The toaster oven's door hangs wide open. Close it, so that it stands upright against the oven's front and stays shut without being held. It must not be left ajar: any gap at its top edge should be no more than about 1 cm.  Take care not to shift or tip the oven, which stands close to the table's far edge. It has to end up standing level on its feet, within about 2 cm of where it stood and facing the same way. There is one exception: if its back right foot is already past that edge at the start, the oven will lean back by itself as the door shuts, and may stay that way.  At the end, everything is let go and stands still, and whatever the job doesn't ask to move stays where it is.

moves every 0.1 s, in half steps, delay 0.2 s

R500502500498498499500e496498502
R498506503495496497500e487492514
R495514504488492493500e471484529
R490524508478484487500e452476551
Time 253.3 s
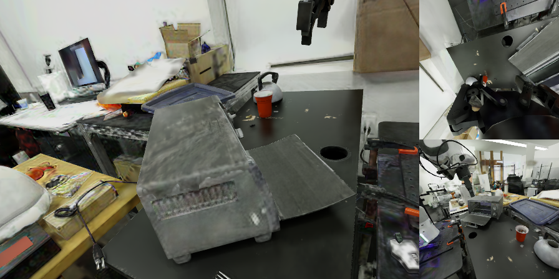C528 R566531412503595530432524430088e645433313

R485534514468480484500e431468573
R478544522459474483500e408464597
R472556528450470482500e391464619
R467568529445466484500e375472638
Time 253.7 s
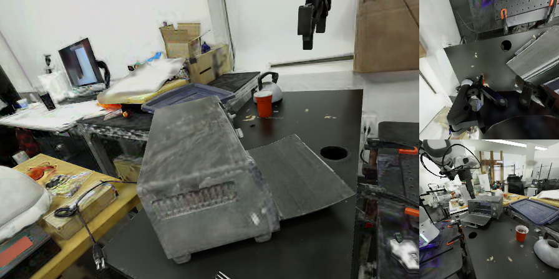C528 R565535412506597522439521424088e641431318

R461580531439462485500e365484655
R458592529434460489500e359498665
R453602526431458495500e354518674
R451610525429458502500e355538677
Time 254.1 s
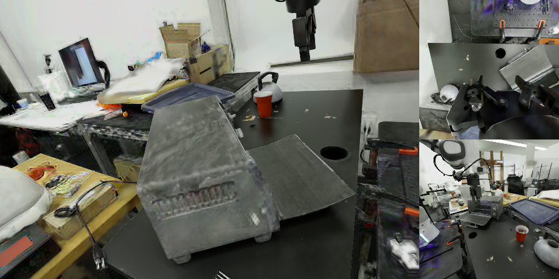C528 R562546413512599495456501410088e625428336

R447616523428458509500e360558675
R448618518431460515500e369576669
R447620515432462521500e380590661
R450616510436466525500e392602648
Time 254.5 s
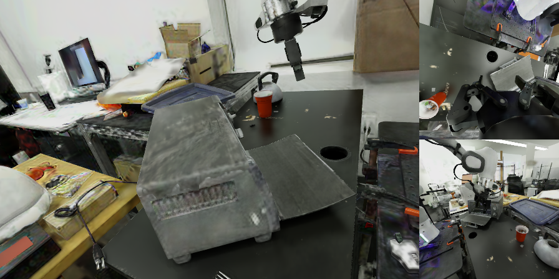C528 R557560413515594469473473407088e609431355

R452610507442470528500e408608634
R456602504448476530500e422608617
R460590505455480529500e436602597
R466574503463484527500e449592579
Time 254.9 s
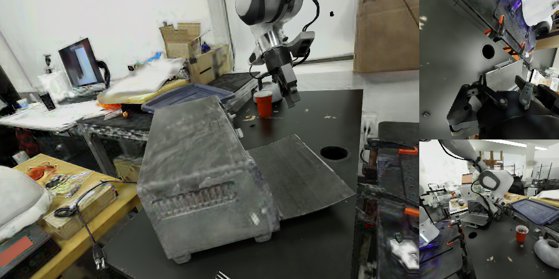C528 R552577412513582444492445417088e595443374

R471556506471488522500e463574559
R477534507480492518500e476554541
R482512510487496514500e486532524
R487498511492498509500
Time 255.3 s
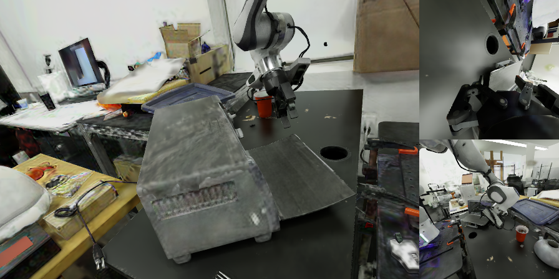C528 R549590410509572431505431428088e588455385

R489488510496500507500
R490488508497500505500
R491488507497500505500
R493490505
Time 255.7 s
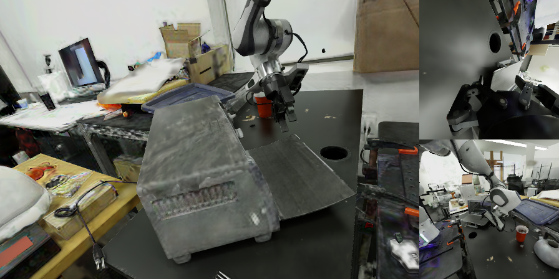C528 R548592411508570429509429430088e586458388

R494492506
R497496505
hold
hold
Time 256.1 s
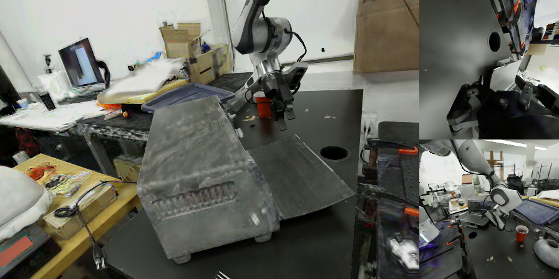C528 R547590411507570429510428431088e586458388

R499504497
R499504497
hold
hold
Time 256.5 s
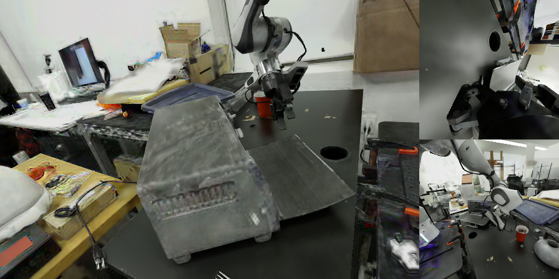C528 R547590412507569428510428431088e586458388

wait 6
R502518485
R503536467
R507548448
R509554433
R511544430
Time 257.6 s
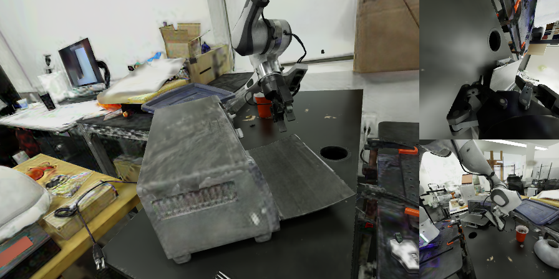C528 R546592410507569428510428432088e585459388

R510530432
R507514444
R507500456
R507482469
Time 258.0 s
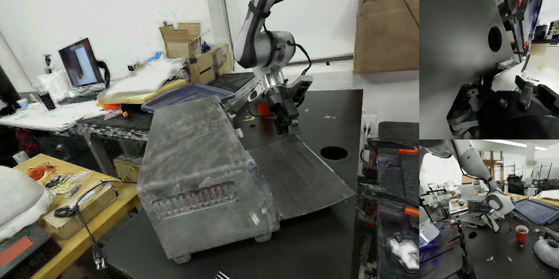C528 R547599401508568427509427432088e583459387

R507466481
R505444487505502503500
R505428491505502503500
R500404488
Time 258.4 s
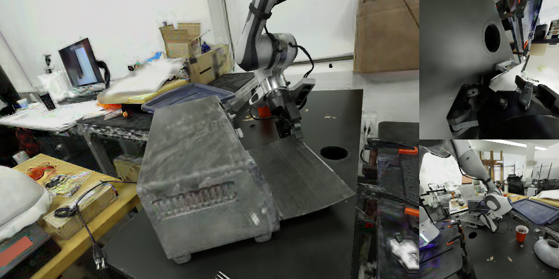C528 R548598398508568427510427432088e584457385

R496386486
R487374483
R479370481
R464374479
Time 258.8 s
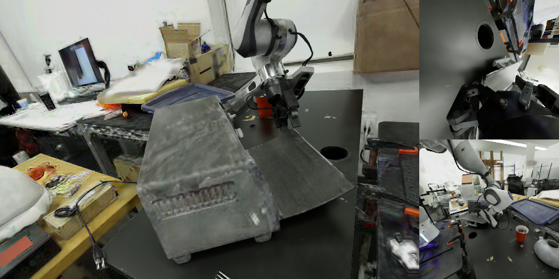C528 R545586399506569428511428432088e587451381

R453380477503502495500
R440392476501502494500
R431402476
R429420479
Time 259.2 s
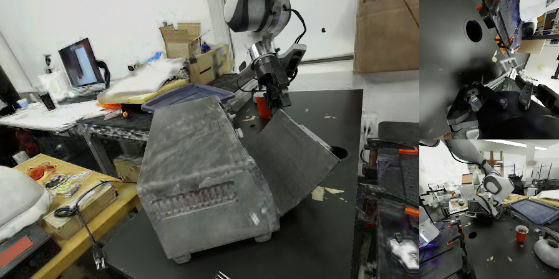C528 R538570397506570428512428431088e590445375

R430436485
R445442498
R459442511
R478442526500504496500
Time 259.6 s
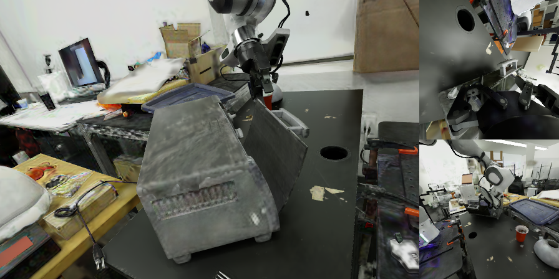C528 R527560395506570429512428431088e590444372

R489442538500504496500
R501448542499504495500
R509454545499504495500
R510470534500504493500
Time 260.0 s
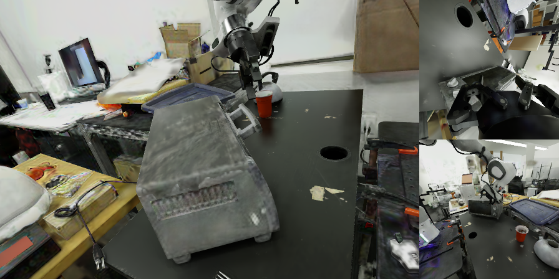C528 R524552398506570429512429431088e590444372

R510486522500502493500
R509498512500502493500
R509502508501502491500
R509504505502502492500
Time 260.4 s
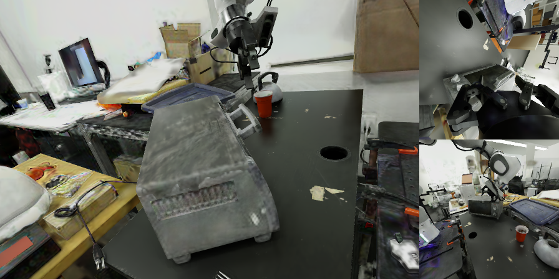C528 R524547402505569428512428432088e591444373

R508502507502502492500
R508500507501500494500
R508500507
R505500503
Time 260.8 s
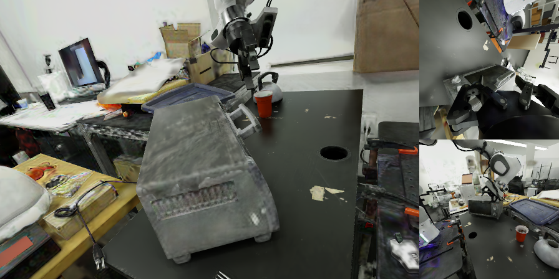C528 R524548402505569428510428431088e590444373

hold
hold
hold
hold
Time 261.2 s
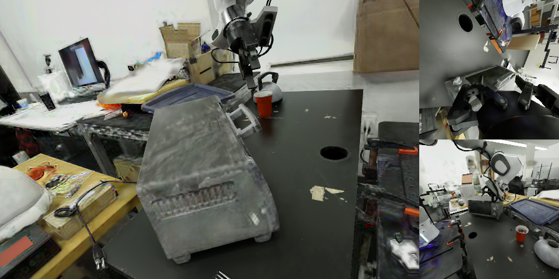C528 R525548403507569428509428431088e590444374

hold
hold
hold
hold
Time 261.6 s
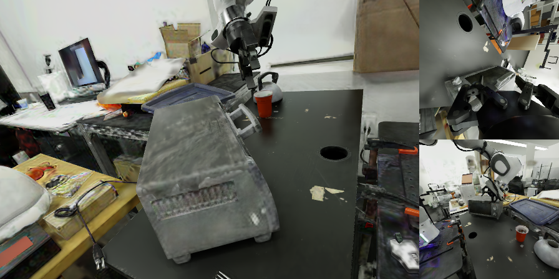C528 R525548403507569428509428431088e590444374

hold
hold
hold
hold
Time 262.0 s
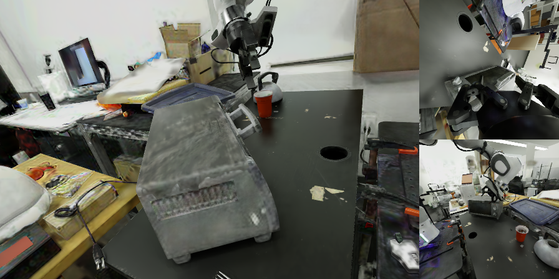C528 R525548403507569428509428431088e590444374

hold
hold
hold
hold
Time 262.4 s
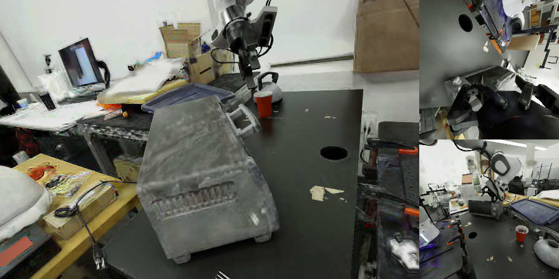C528 R525548403507569428509428431088e590444374

hold
hold
hold
hold
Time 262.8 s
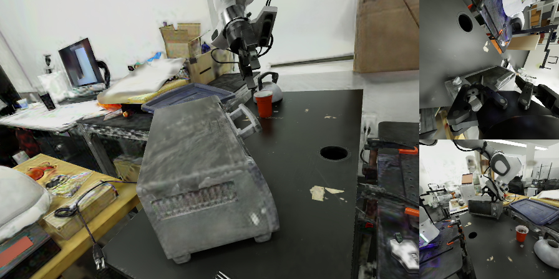C528 R525548403507569428509428431088e590444374

done
